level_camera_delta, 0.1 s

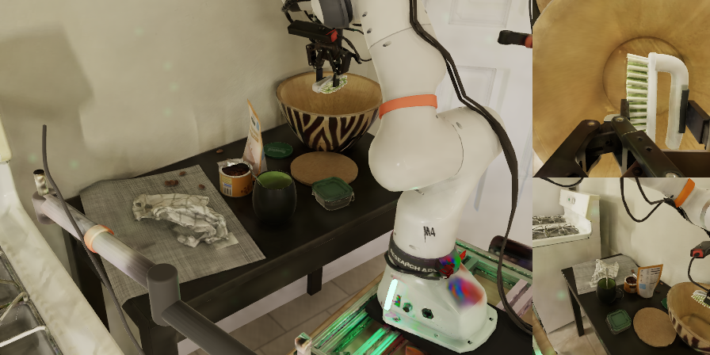R 168 676 1601, 2 100 -4, -73 5 68, 55. Camera 871, 0 53 85, 100 0 0

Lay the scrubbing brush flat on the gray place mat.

R506491493498500495475
